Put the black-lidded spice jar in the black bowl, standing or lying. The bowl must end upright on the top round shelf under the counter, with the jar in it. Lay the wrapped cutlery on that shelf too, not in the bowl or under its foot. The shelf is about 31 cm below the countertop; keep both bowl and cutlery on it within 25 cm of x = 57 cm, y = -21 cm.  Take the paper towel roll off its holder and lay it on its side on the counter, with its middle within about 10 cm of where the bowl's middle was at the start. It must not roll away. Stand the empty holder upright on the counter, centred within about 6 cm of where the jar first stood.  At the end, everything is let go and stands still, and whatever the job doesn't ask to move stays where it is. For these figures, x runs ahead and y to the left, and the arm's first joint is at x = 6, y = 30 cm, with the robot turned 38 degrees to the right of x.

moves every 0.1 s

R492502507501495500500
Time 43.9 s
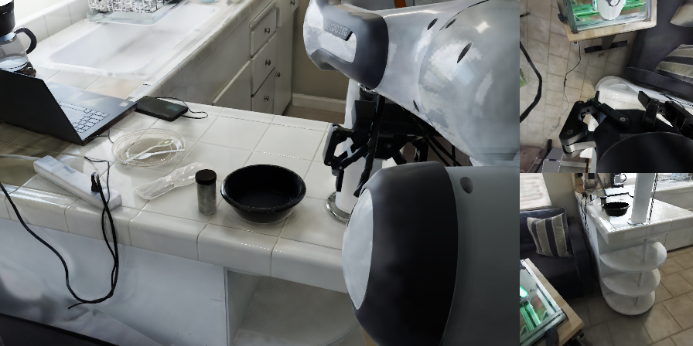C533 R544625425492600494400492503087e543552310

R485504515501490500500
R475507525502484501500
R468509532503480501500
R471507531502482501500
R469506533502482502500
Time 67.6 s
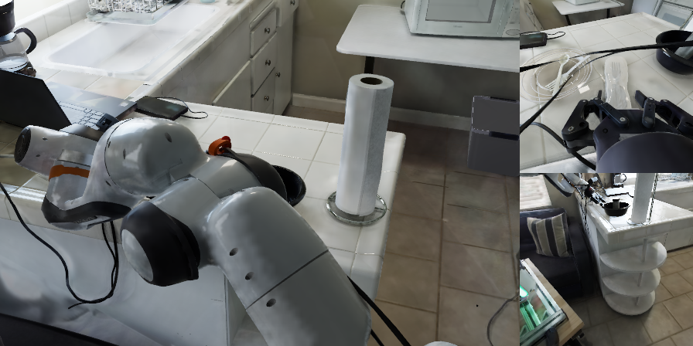C533 R450678510559562552567499426076e487605388

R499504502500498502460
R500503501499499501460
R500505499499499501460
R500506498498500501460
R500506498498500501460
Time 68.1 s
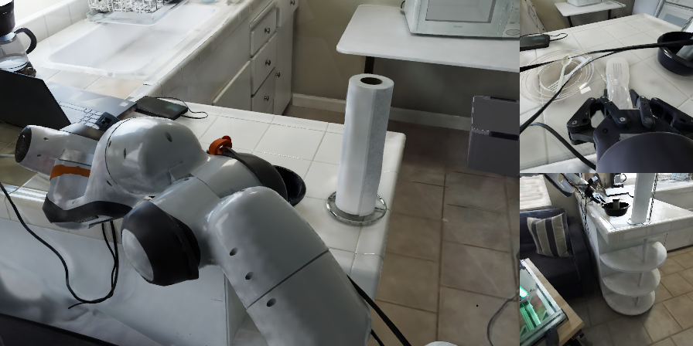C533 R449678511558561553567500426055e487605388

R500506498498500501460
R500506498498500501460
R500506498
R500506498
R500506498
R500506498
R500506498
R500506498
R500506498
R500506498
R500506498
R500506498
R500506498
R500506498
R500491498
R500477498
R501453496
R501431494
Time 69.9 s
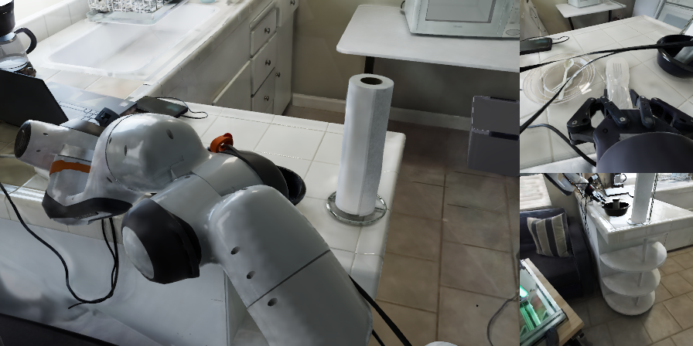C533 R449673512558561554568501426055e488603387

R505424475
R510427456496500501490
R513451441495500500490
R515471432495500500490
R517487430496501499490
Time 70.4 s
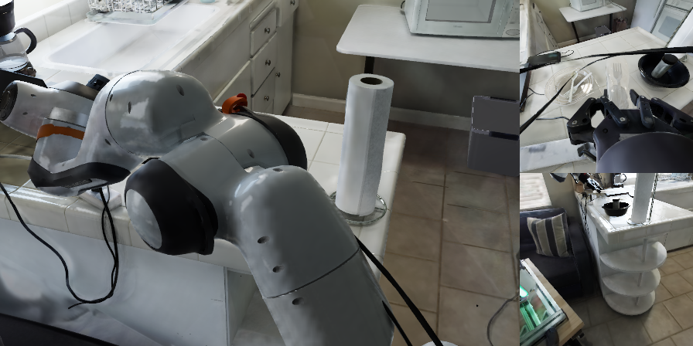C533 R450654502556563554569501427055e493585380

R516495442497501499490
R516497446
R516496448499500500490
R516495446
R513493455500499501490
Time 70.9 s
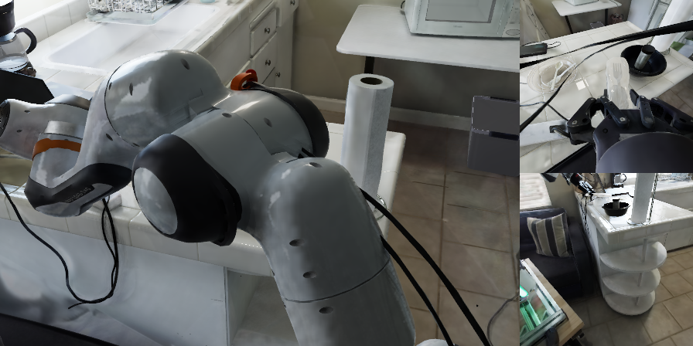C533 R454656484556565551568499427055e498573371

R513491454
R513491453
R513492450501499501490
R511491459
R511491458
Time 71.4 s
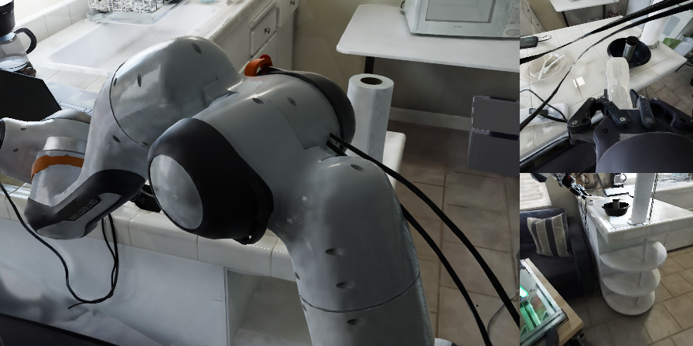C533 R457658469556566550568499427054e503566363

R512491456
R512492452501499501490
R510491460
R510491460
R511493458501499501490
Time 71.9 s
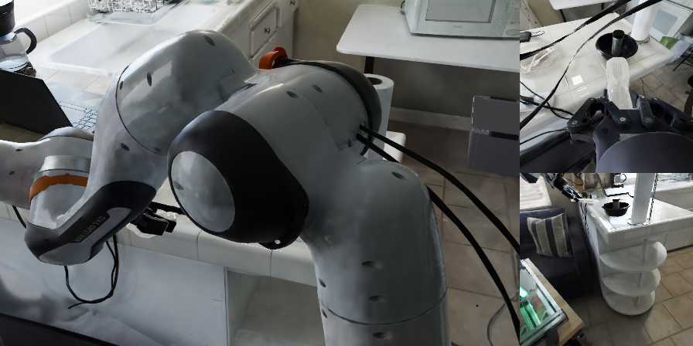C533 R460659453555566551569499427054e509559355

R512495453
R510494461500499501490
R511498460500498502490
R513502460
R515507456500498502490
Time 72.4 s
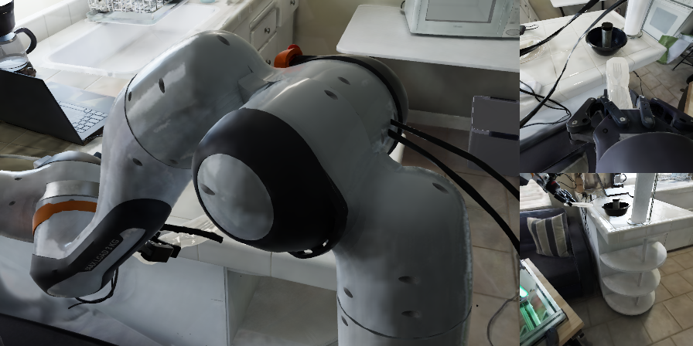C533 R463662441554566552570499429054e514556349

R512504464
R513508466
R514512469501498502490
R515518468501497502490
R513513475501497501490
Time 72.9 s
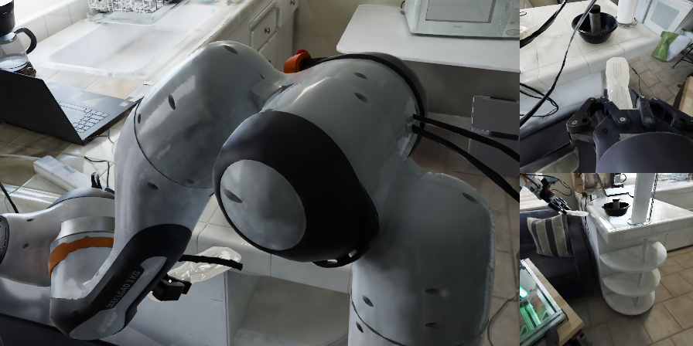C533 R469672426552568552572498430054e518554345

R513515480502496500490
R512518485503495500490
R513523486503494501490
R510518490503495501490
R510521493503495500490
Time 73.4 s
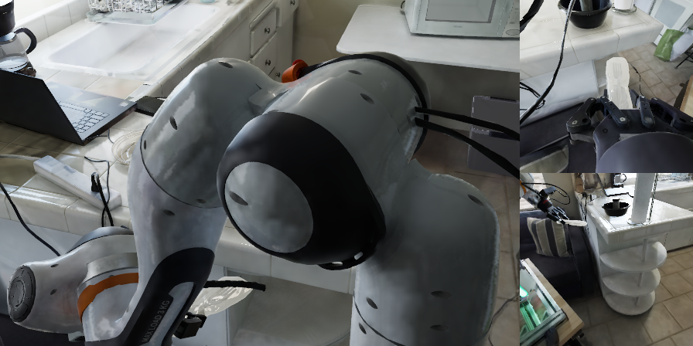C533 R474682419550568554575498433054e518553344

R510524496503495500490
R510531498503494500490
R508526500503495500490
R508529502503496500490
R508531504503496500490
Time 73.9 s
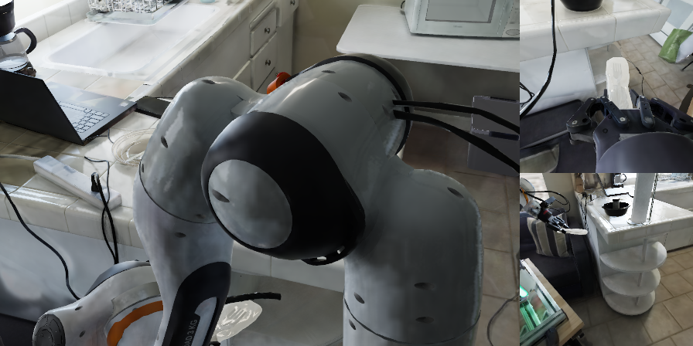C533 R480695415546567558579499438054e514555347

R510536505503495500490
R507529506502496499490
R508531506502496499490
R507533506502495500490
R508537506503494500490
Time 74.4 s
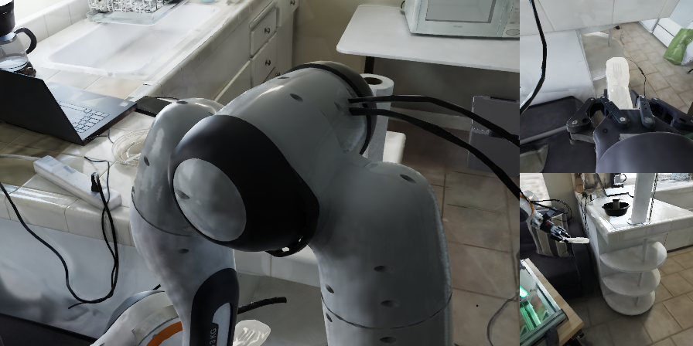C533 R486709412543566561582499443054e508560354

R507530507502496500490
R508532511503495500490
R508533515503494500490
R510537518503493500490
R507531518503495500490
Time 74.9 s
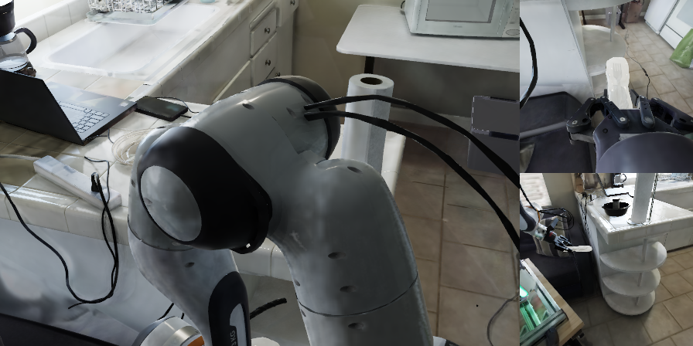C533 R492722412539566564586499449054e500566361

R508531524503494500490
R506531532504492500490
R508533538504491500490
R506527534504493500490
R506525539504492500490
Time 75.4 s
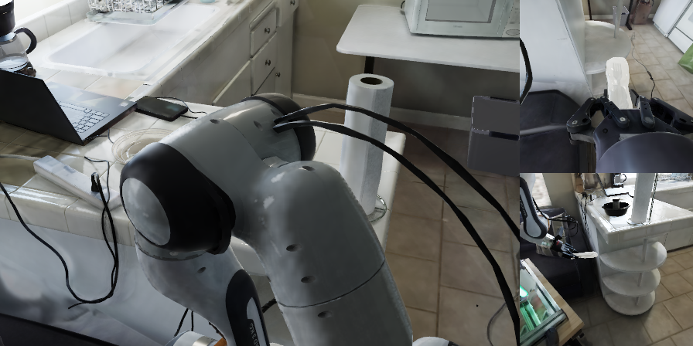C533 R499734417534564568590498457054e494575370

R505523545504491500490
R507522551505489500490
R505517546505492500490
R506515548505492500490
R505513552506491500490
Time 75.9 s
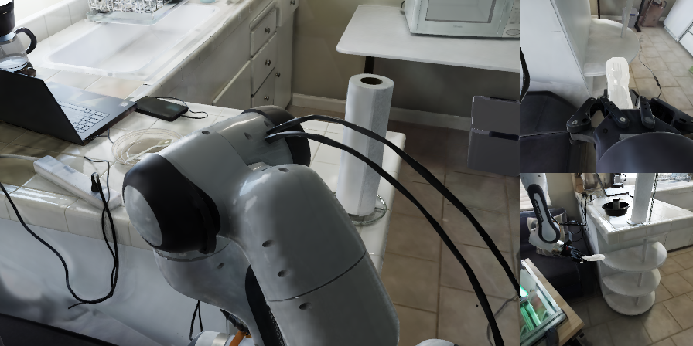C533 R505741428528564572594498466054e493583378

R506513557506489500490
R504510551506491500490
R505510552506491500490
R504510554506490500490
R505511559507489500490
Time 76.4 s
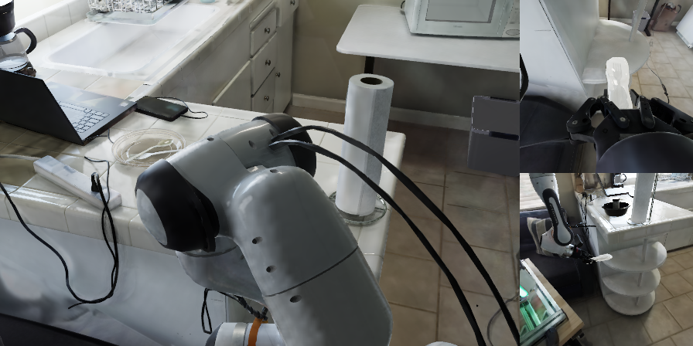C533 R510746440521562575597498475054e495588384

R504508551507491500490
R504509553506492500490
R502508556506493501490
R500507557506493501490
R499506559505495501490
